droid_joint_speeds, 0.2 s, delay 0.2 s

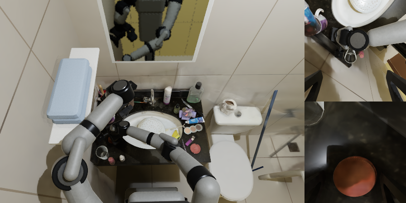R joints -43 -21 -67 -52 -24 24 -69, 400 244 14, -18 24 -96, 83 55 -2, 75. L joints -122 36 -88 -82 50 81 -73, 402 155 411, 0 -2 -100, -69 -72 1, 89. Camera -4 27 1196, 49 -3 -87, -3 -100 1

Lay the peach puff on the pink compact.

[-0.01, -0.02, 0.04, 0.04, 0.01, 0.03, -0.04, 0.50, 0.00, 0.00, 0.00, 0.00, 0.00, 0.00, 0.00, 0.01]
